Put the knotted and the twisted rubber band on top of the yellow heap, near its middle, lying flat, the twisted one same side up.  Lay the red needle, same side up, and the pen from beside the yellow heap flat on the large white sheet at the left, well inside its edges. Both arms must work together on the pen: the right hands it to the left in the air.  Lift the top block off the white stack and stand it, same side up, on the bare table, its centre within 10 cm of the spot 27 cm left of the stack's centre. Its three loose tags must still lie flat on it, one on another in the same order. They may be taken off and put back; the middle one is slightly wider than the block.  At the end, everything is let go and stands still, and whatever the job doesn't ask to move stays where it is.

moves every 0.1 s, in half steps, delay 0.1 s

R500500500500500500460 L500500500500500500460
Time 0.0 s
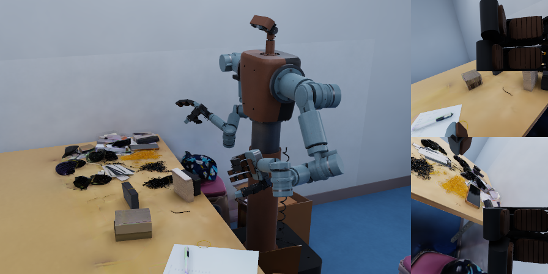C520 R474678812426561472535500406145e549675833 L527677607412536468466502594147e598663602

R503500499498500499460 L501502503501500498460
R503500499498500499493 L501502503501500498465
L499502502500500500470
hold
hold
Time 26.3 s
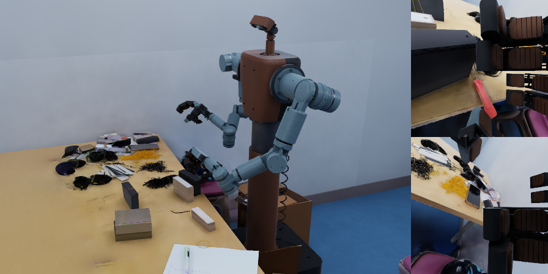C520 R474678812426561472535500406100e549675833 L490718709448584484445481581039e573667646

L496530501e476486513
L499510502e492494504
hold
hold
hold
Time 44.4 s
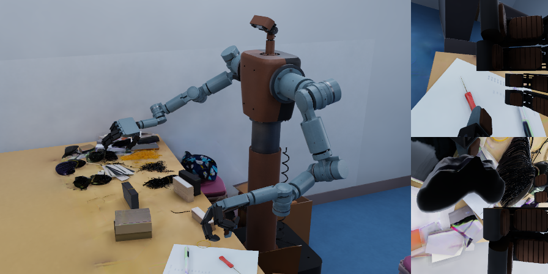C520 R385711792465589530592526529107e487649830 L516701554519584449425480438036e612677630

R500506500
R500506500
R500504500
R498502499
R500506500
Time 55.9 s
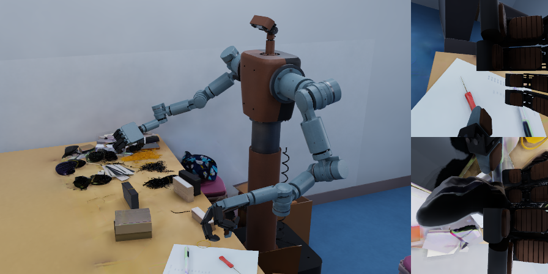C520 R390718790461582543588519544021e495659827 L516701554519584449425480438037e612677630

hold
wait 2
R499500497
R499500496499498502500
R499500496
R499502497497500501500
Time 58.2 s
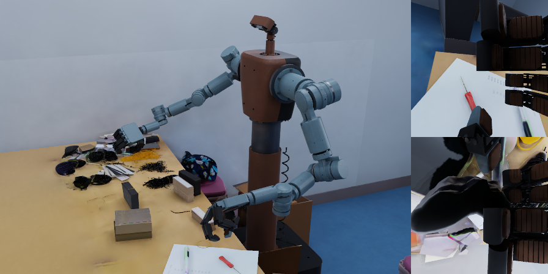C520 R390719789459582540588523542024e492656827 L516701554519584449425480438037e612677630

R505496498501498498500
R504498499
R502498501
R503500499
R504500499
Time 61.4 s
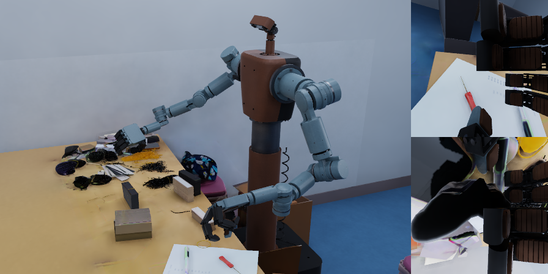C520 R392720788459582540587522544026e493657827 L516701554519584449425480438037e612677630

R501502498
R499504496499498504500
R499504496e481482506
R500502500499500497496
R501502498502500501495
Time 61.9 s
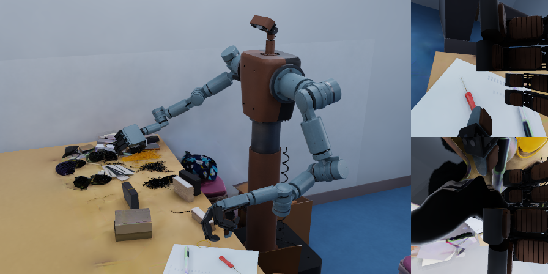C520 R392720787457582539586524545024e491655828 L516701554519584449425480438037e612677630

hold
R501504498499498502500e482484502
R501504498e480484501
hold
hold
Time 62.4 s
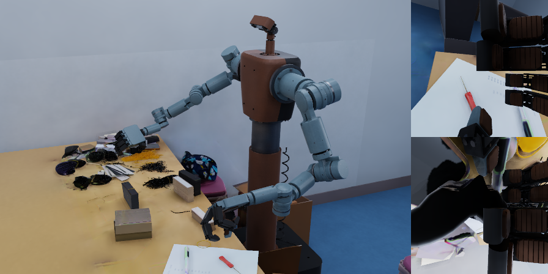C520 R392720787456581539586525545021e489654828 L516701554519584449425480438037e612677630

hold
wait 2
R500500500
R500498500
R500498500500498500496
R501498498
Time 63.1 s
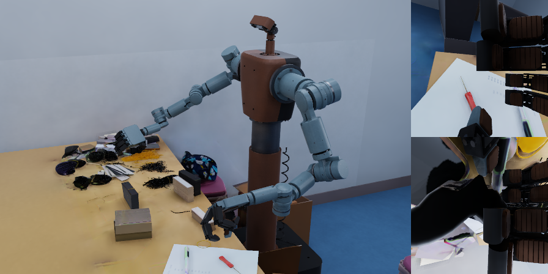C520 R392720787456581539585525546020e489654827 L516701554519584449425480438037e612677630

R501500498497500501500
R499502497495498502500e498506499
hold
R497498503
hold
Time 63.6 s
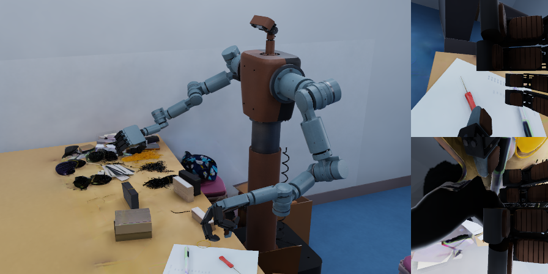C520 R392720786455581536585527546017e489654827 L516701554519584449425480438037e612677630

hold
hold
hold
hold
R499502502500502500496
R500504500
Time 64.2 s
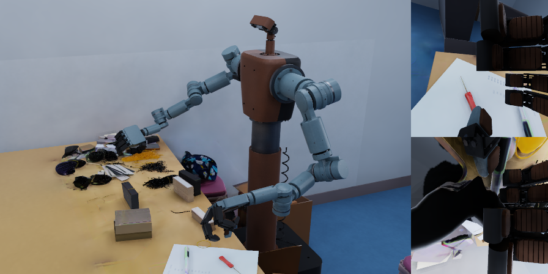C520 R392720786455581536585527546015e489654827 L516701554519584449425480438037e612677630

hold
R497502501
R499502502
R500502500
hold
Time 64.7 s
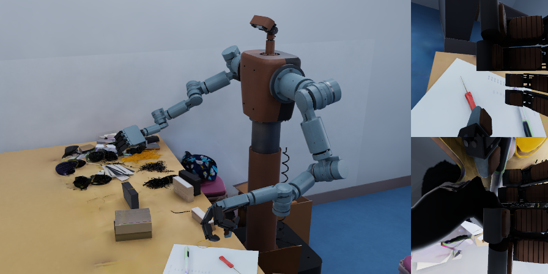C520 R391720785454581536585527546013e489654827 L516701554519584449425480438037e612677630

hold
hold
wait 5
R499500502
R499496502
R501494503
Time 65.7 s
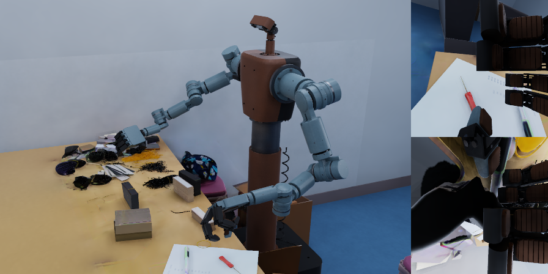C520 R392720785454581536585527546013e490655827 L516701554519584449425480438037e612677630

R501492503e526526522
R499488504e533534527
R501490504
R501488503
R501486503
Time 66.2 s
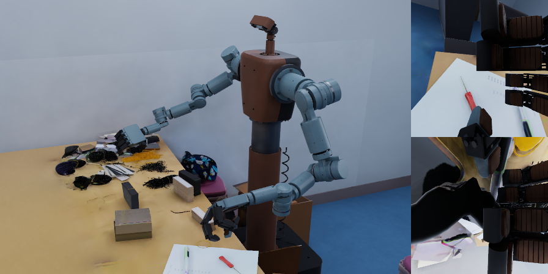C520 R392718785456582536585526546013e494660830 L516701554519584449425480438037e612677630

R499492504
hold
hold
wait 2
R503490499
R506480496
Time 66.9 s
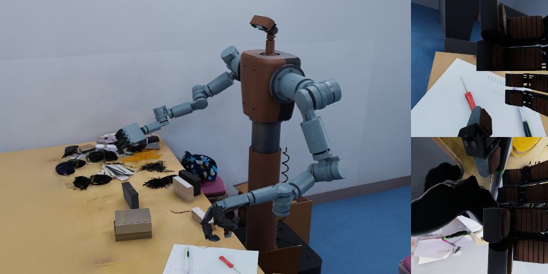C520 R393716785456582536585526546013e497662833 L516701554519584449425480438037e612677630

R511462487
R516454485
R523444478
R528438476
R534438472
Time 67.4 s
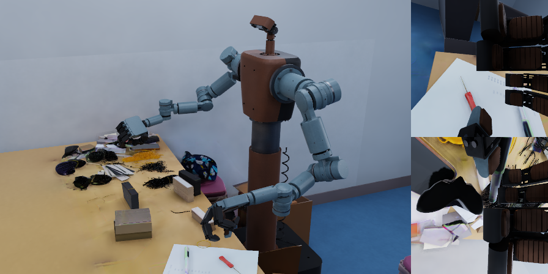C520 R398703780457583535586525545013e504666839 L516701554519584449425480438037e612677630

R537440469
R521468484505498504500
R503492497
hold
hold
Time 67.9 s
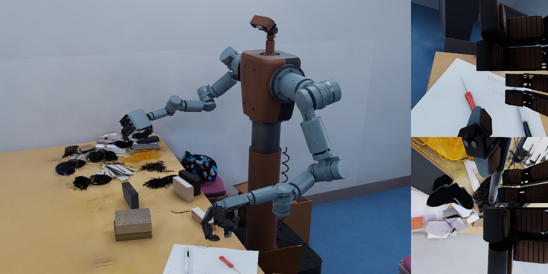C520 R402696776455582536585526546012e507668842 L516701554519584449425480438037e612677630

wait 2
R507506486494498494500e499500496
R531520443480492478500e497502478
R560530392462486457500e493504455
R592520344448478439500e492502433
R627496308437470426500e492500416
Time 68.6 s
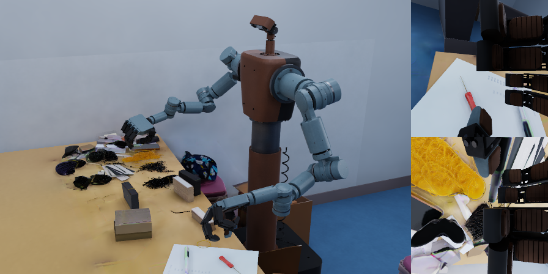C520 R416702754482598509585511551013e506668833 L516701554519584449425480438037e612677630

R653458294431464420500e495496409
R670420300431460415500e498490406
R669386325434456419500e502486407
R653374366442456430500e506482417
R631372403450460439500e509482429
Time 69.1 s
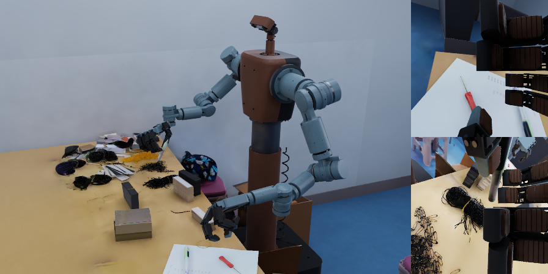C520 R460679706561569461559494580012e506666812 L516701554519584449425480438037e612677630

R596394439461470454500e511486446
R554436468478482473500e507490469
R519478488493492491500e500496487
R503496497
hold
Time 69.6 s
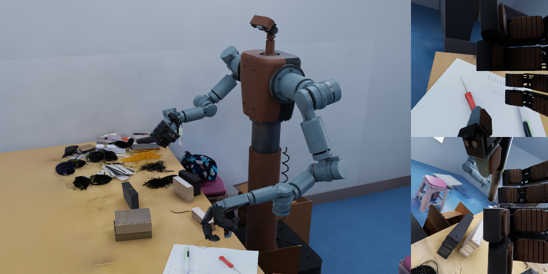C520 R473664698580545461545498589012e507663802 L516701554519584449425480438037e612677630

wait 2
L488496510496506499500e496500499
L456486539485520495500e489500496
L418472581469540491500e481498495
L386456622453558489500e469496493
L375444659439570491500e463494491
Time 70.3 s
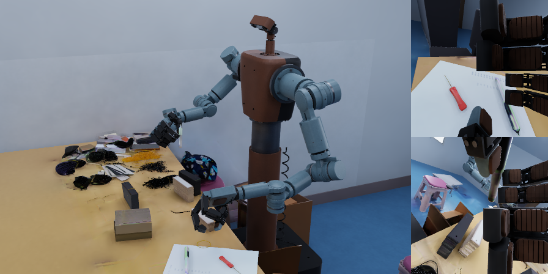C520 R473664698580545461545498589012e507663802 L503697567511572432412476460037e609676629

L372432696427580495500e458492487
L388430728416588502500e454490486
L419434743413592507500e452486485
L453446755409596512500e451484482
L490462745408596518500e454482481
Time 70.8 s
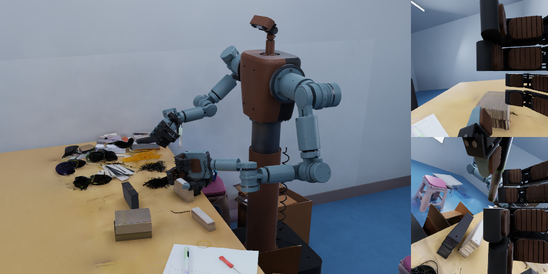C520 R473664698580545461545498589012e507663802 L474680633436497423424488564037e597673625

L525482724414590520500e458480481
L549500683424580522500e464480483
L561516648431574520500e467482484
L559526602446560514500e473484486
L546522566462542512500e479486488
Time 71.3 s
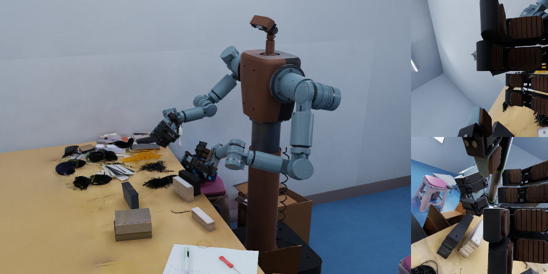C520 R473664698580545461545498589012e507663802 L487681680411454505485539591037e588669621

L529514536476524506500e488492493
L510504512491508501500e494496498
hold
hold
hold
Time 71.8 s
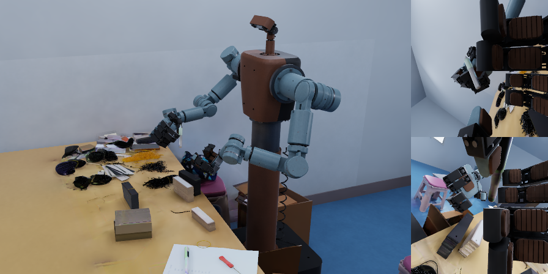C520 R473664698580545461545498589012e507663802 L490683685414453520494549587037e582666621

hold
L480486510e479496511
L440452538e430482536
L416422561e399466557
L436432553e421468548
L473468527e467484520
L495492507
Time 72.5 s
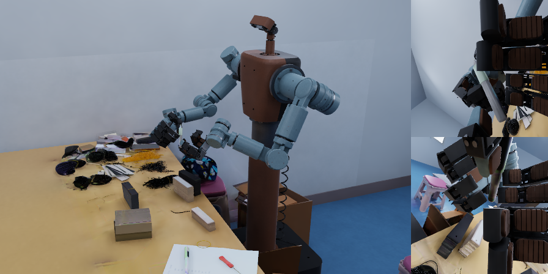C520 R473664698580545461545498589012e507663802 L476669695414452520494548587037e569662629

hold
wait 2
L500500500500500500493
L497500501500500500493
L497502501500500500493
L498502499500500500495
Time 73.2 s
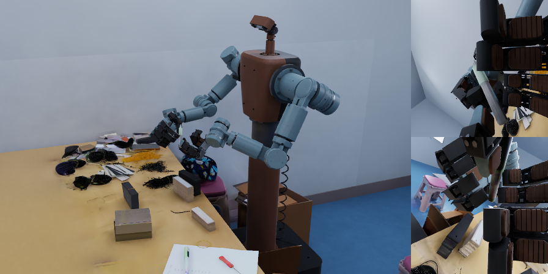C520 R473664698580545461545498589012e507663802 L476670695414453520494548587027e568661629

L498502499500500500494
hold
hold
hold
hold
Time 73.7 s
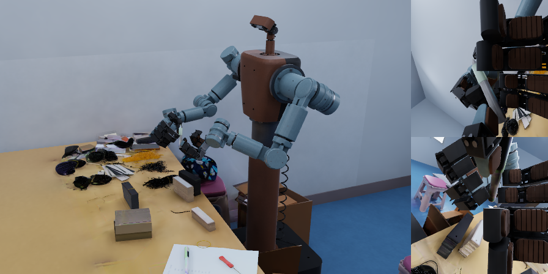C520 R473664698580545461545498589012e507663802 L476670695414453520494548587019e568661629

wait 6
L497500501
L497500503
hold
L497500501
L496500501
L496500501
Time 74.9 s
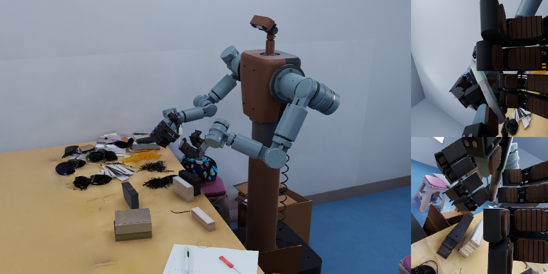C520 R473664698580545461545498589012e507663802 L475671695414453520494548587019e568661630

hold
L497500501
L496500501
L498500499500500500496
hold
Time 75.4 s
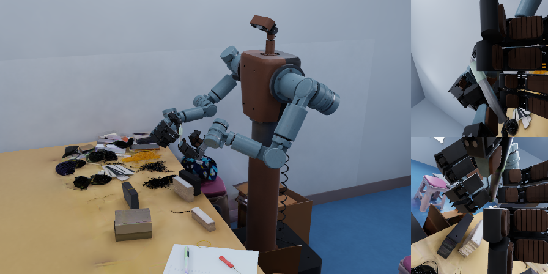C520 R473664698580545461545498589012e507663802 L475671695414453520494548587018e568661630

hold
hold
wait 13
R500500500500500500506
R500500500500500500506
hold
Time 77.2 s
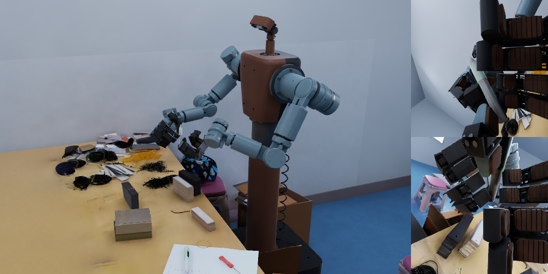C520 R473664698580545461545498589015e507663802 L475671695414453520494548587015e567661630

hold
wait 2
R500500500500500500507
R500500500500500500507
hold
hold
